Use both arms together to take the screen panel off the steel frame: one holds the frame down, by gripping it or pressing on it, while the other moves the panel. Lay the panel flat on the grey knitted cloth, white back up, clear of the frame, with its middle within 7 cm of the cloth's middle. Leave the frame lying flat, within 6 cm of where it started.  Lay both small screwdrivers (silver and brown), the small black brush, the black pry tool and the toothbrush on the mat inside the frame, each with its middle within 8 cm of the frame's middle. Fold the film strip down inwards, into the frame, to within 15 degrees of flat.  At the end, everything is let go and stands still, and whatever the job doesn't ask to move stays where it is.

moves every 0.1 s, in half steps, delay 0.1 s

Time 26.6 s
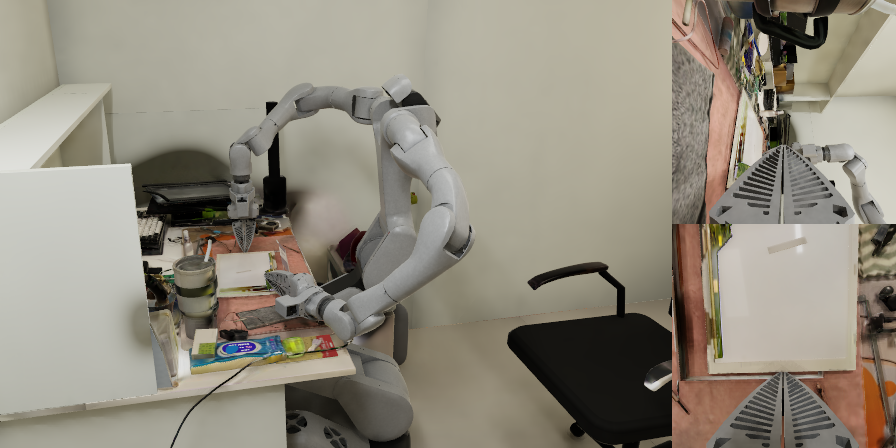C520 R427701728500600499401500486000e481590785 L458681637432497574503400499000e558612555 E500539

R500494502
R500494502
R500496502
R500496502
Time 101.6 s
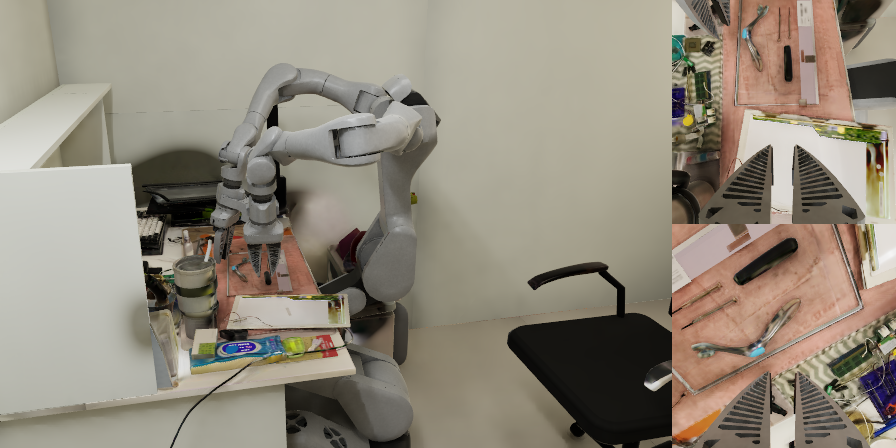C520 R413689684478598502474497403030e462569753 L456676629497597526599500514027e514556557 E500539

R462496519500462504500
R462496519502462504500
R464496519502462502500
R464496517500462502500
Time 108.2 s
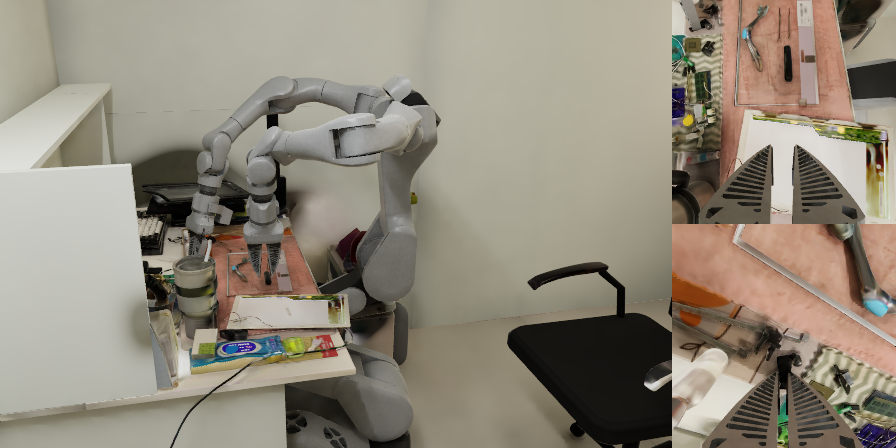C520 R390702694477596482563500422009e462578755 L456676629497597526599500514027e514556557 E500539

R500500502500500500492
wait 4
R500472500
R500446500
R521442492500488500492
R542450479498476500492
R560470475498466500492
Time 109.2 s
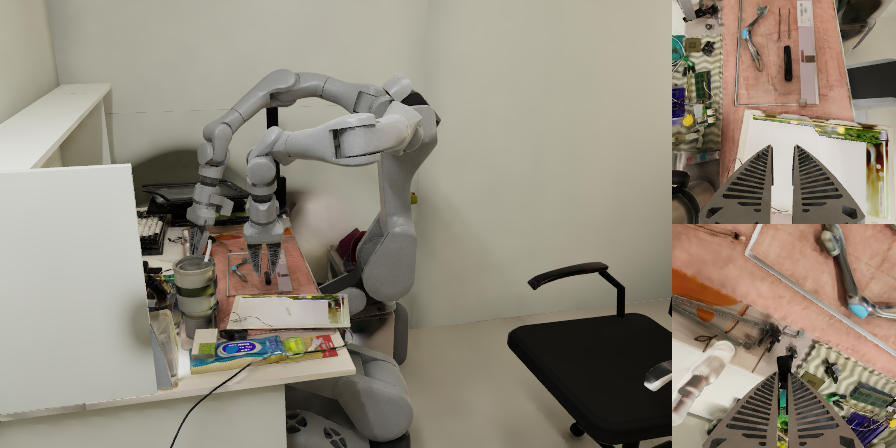C520 R394692693479596480569500428009e464572757 L456676629497597526599500514027e514556557 E500539

R564488479500464500492
R566494475498464500492
R566494473498464500492e510492523
R568496476498464498492e508496521
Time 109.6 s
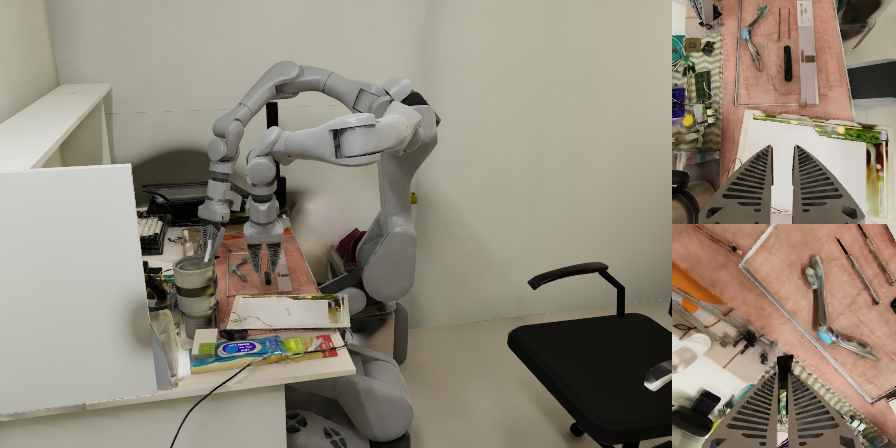C520 R407691689484596476586501449009e466567762 L456676629497597526599500514027e514556557 E500539

R570496474498464498492
R568496474498464500492
R568496474498464500492
R568496474498464498492
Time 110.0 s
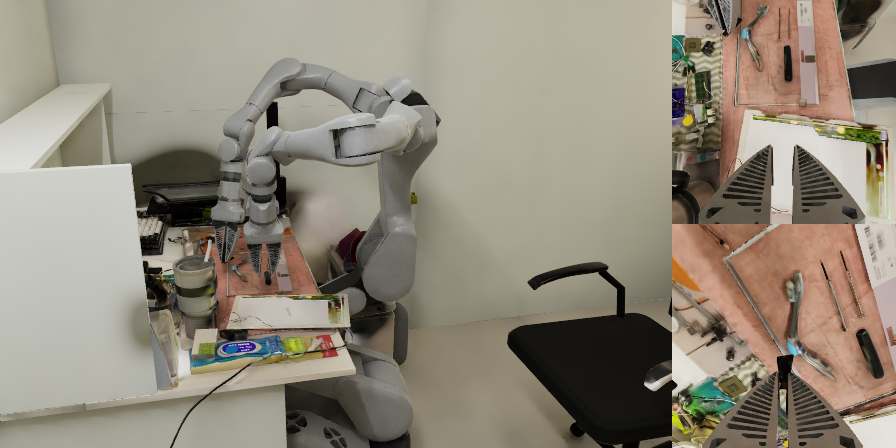C520 R421691685492596472596500472009e467565765 L456676629497597526599500514027e514556557 E500539

R568496474500464500492
R568496476500462500492
R572496474498462498492e502496502
R564504475498466498492e500504502
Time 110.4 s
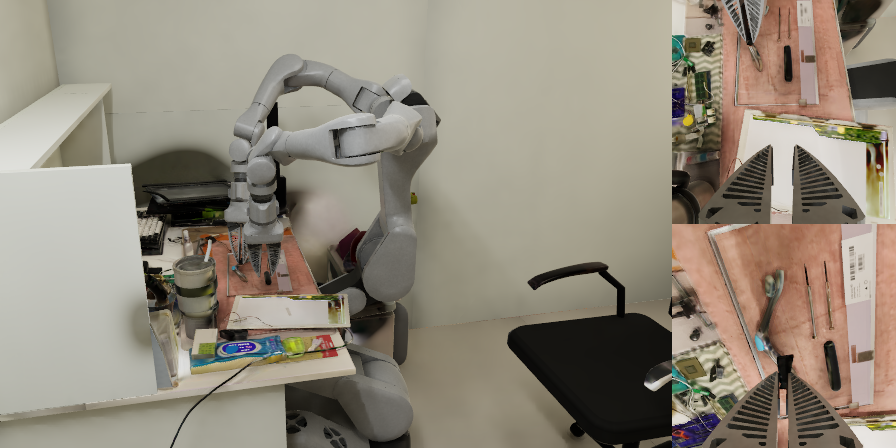C520 R434690681499596472600500499009e468563765 L456676629497597526599500514027e514556557 E500539

R556508477498472500492
R544510482498480498492
R527520488498488498492
R512530495
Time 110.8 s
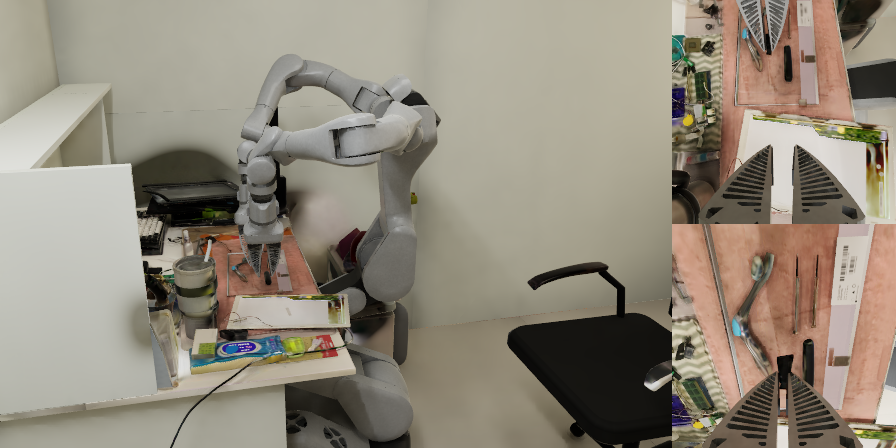C520 R442692678504596471599500513009e468564765 L456676629497597526599500514027e514556557 E500539

R508532497
R506526497
R506518499
R502516498
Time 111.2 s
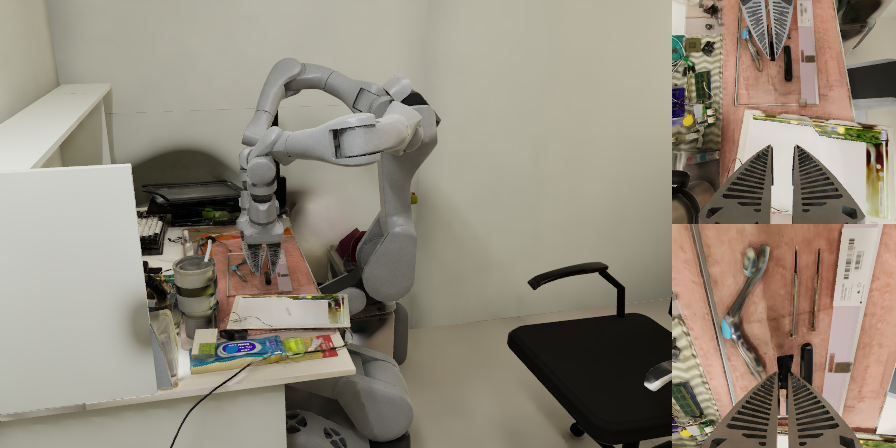C520 R443696678504596471599500514009e467566764 L456676629497597526599500514027e514556557 E500539

R500514498
R502514498
R502512498
R502512498
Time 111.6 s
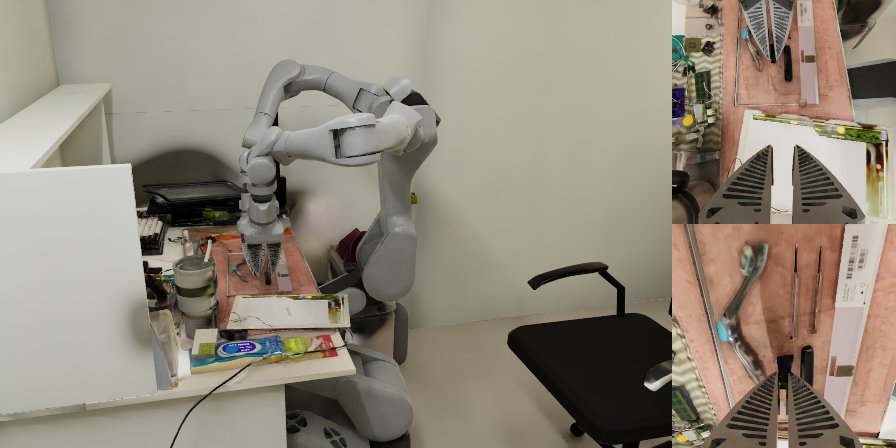C520 R443698678504596471599500514009e467568764 L456676629497597526599500514027e514556557 E500539

R500514498
R502514498
R502510498
R502506498
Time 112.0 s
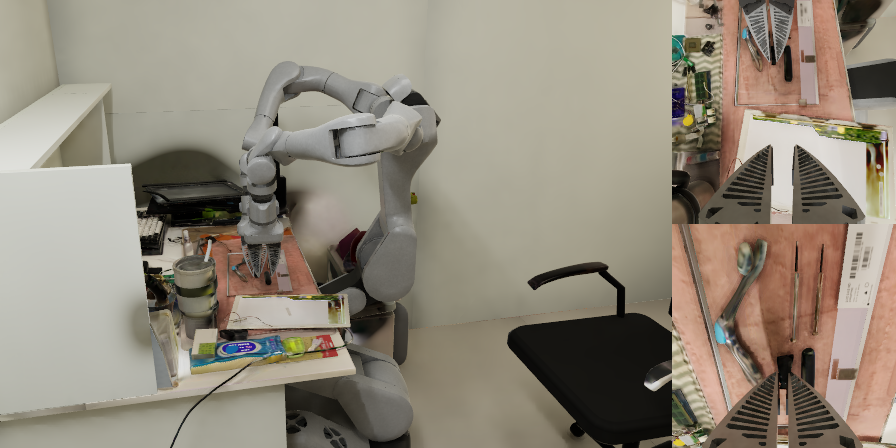C520 R443700678504596471599500514009e466569764 L456676629497597526599500514027e514556557 E500539

hold
hold
hold
hold
hold
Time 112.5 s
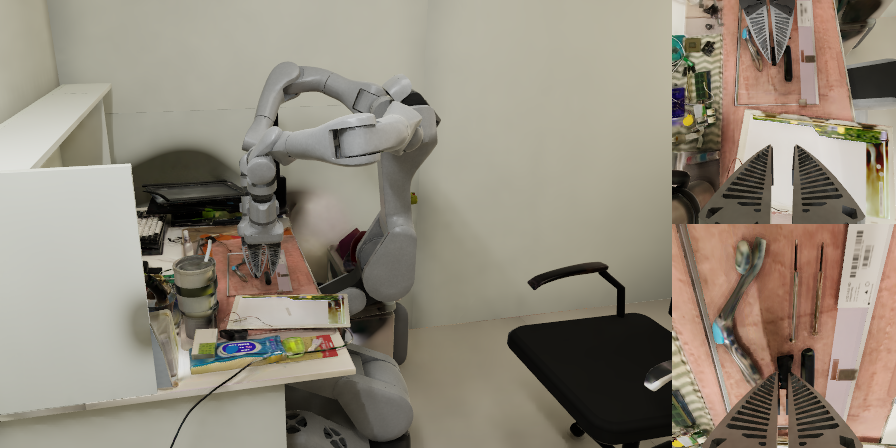C520 R443700677504595471599500514009e466569764 L456676629497597526599500514027e514556557 E500539

hold
hold
R500500500500500500514
R500500500500500500513
R500500500500500500511
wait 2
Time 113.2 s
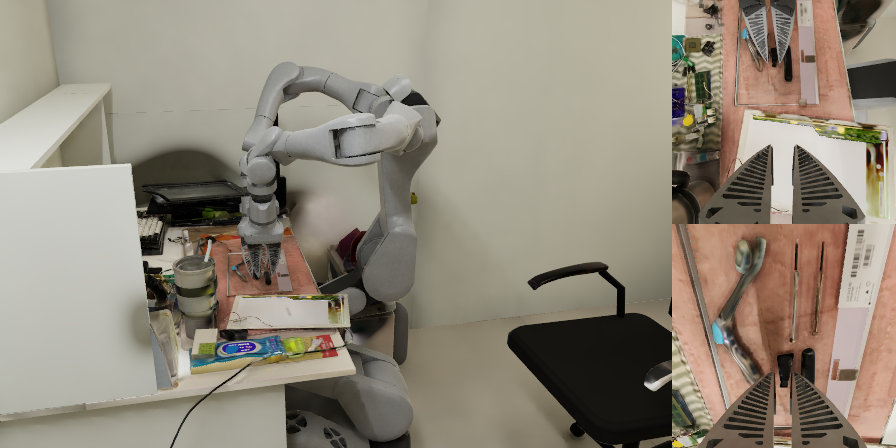C520 R443700677504595471599500514020e466568764 L456676629497597526599500514027e514556557 E500539

hold
R500476500
R500452500
R497438516
R492436527
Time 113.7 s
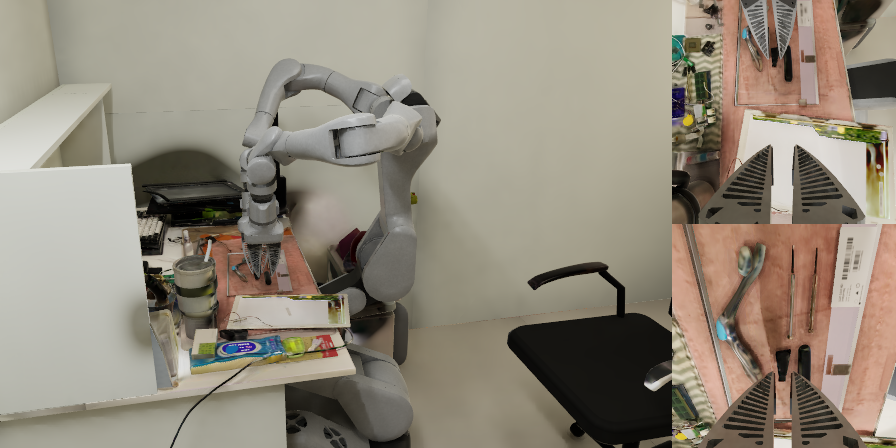C520 R444694678505595471599500514020e468565766 L456676629497597526599500514027e514556557 E500539

R490452551
R486466567
R489472561
R489470557
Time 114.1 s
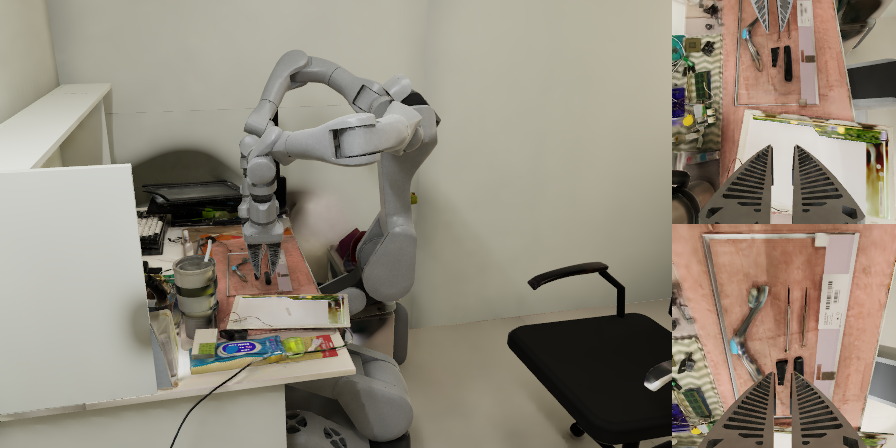C520 R443688689505596471599500514020e474560773 L456676629497597526599500514027e514556557 E500539

R491470561
R489472557e540502549
R489472557e542506548
R493474566
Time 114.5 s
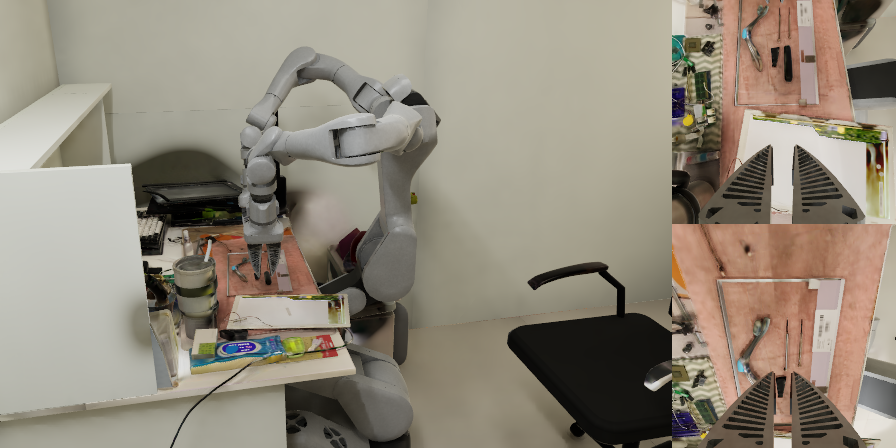C520 R441683704505596471599500514020e483559784 L456676629497597526599500514027e514556557 E500539

R491474559
R488472553
R488474551
R486474545
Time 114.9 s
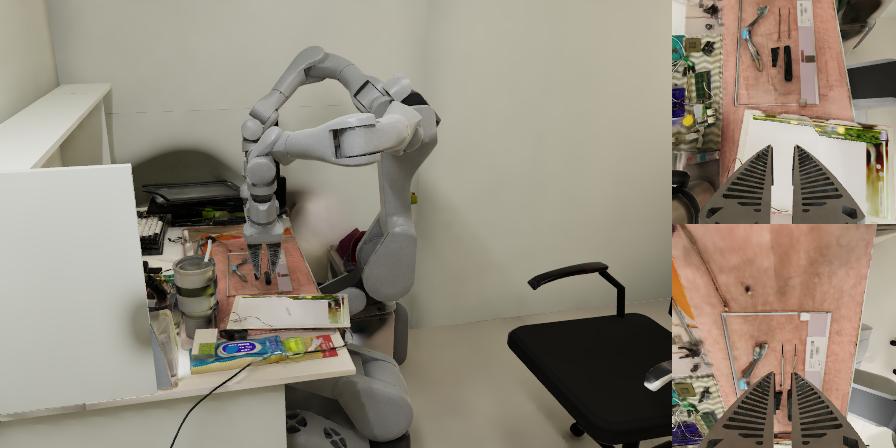C520 R441680716505596471599499514020e491559791 L456676629497597526599500514027e514556557 E500539

R489478537
R490484519e517512513
R491488515e513514511
R495490518
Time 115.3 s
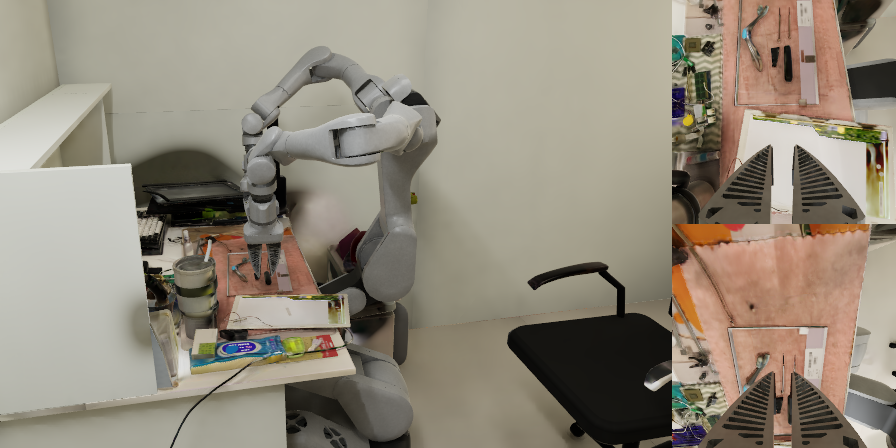C520 R440677721504596471599500514020e496560794 L456676629497597526599500514027e514556557 E500539

R496492520
R495490516
R493490513
R493492511
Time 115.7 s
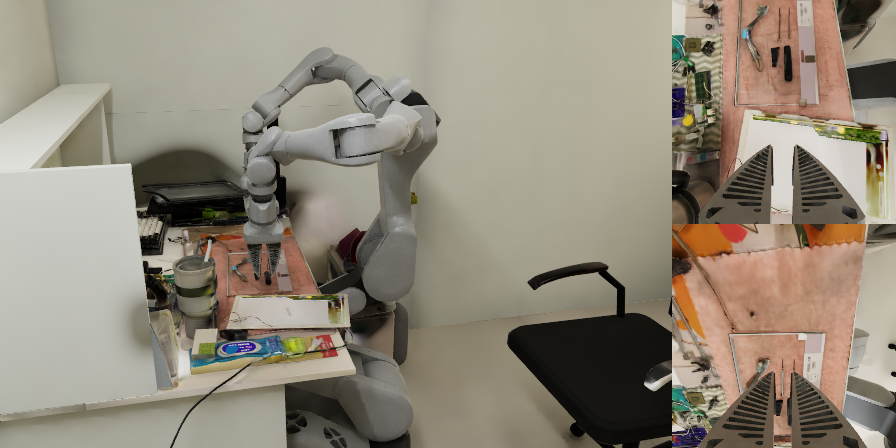C520 R440676725504596471599500514020e498561796 L456676629497597526599500514027e514556557 E500539

R495494510
R497494510
R497494510
R495494508
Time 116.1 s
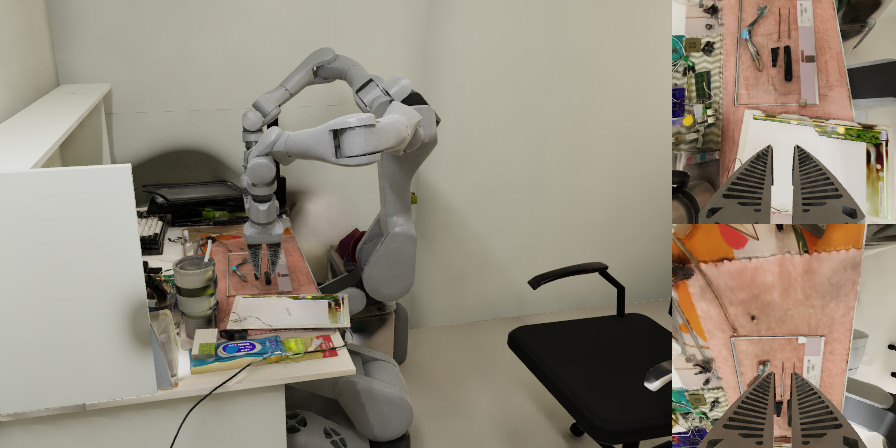C520 R439676727504596471599500514020e499561797 L456676629497597526599500514027e514556557 E500539

R496494504
R498496502
Re500510502
hold
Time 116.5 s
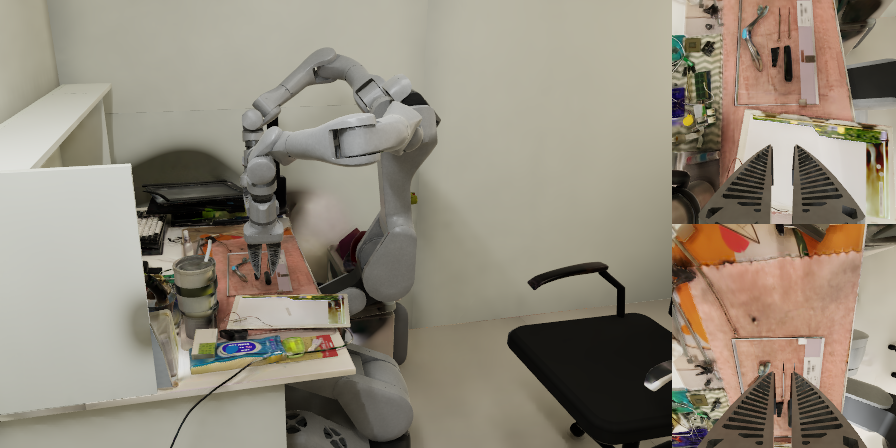C520 R439676728504596471599500514020e500561797 L456676629497597526599500514027e514556557 E500539

hold
hold
hold
hold
hold
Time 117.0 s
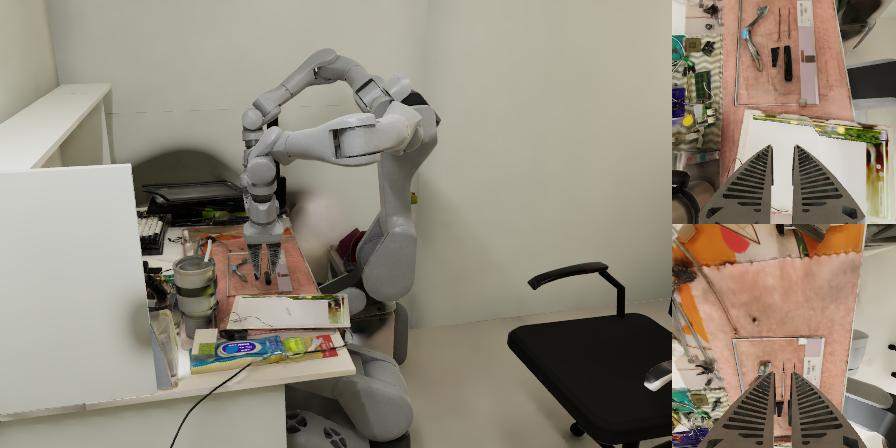C520 R439675727504595470599500514020e500562797 L456676629497597526599500514027e514556557 E500539

hold
hold
hold
hold
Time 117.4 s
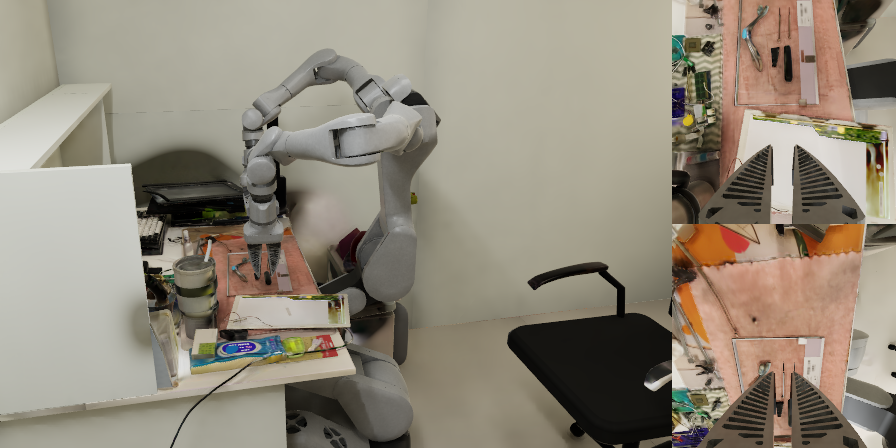C520 R439675727504595471599500514020e500562797 L456676629497597526599500514027e514556557 E500539

hold
hold
hold
hold
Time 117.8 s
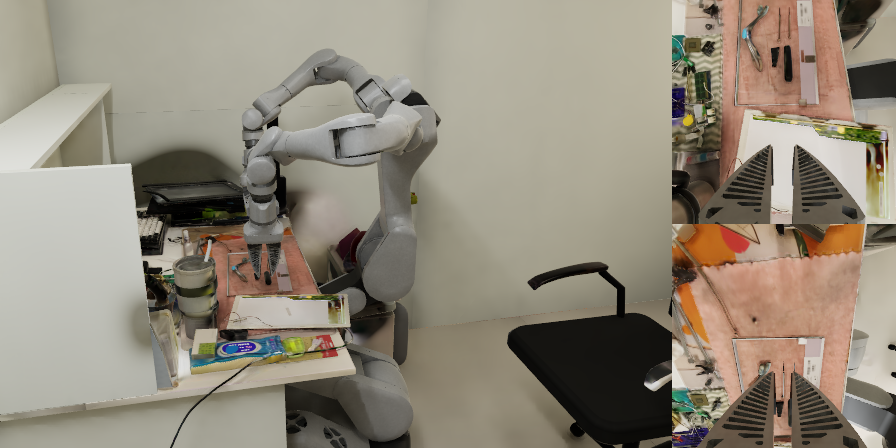C520 R439675727504595471599500514020e500562797 L456676629497597526599500514027e514556557 E500539

done
